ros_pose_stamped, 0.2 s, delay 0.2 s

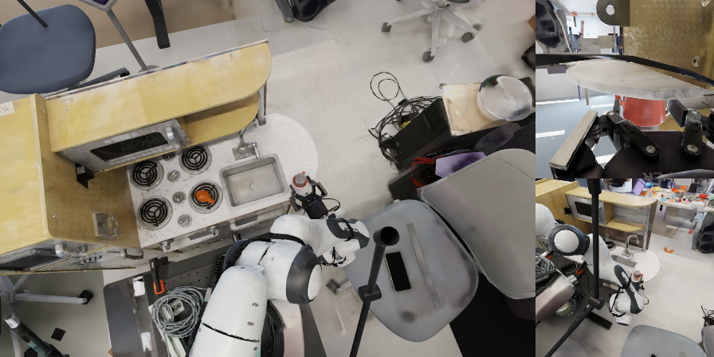R 517 -399 28, 97 22 -4, -22 97 0, 72. Camera 254 -196 1070, 28 -8 -96, -27 -96 0
pose: {position: {x: 0.5169, y: -0.3994, z: 0.0283}, orientation: {x: -0.080, y: 0.717, z: 0.080, w: 0.688}}
gripper: {position: 0.0720}

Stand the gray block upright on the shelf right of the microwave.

pose: {position: {x: 0.4968, y: -0.4047, z: 0.0588}, orientation: {x: -0.078, y: 0.754, z: 0.067, w: 0.648}}
gripper: {position: 0.0719}
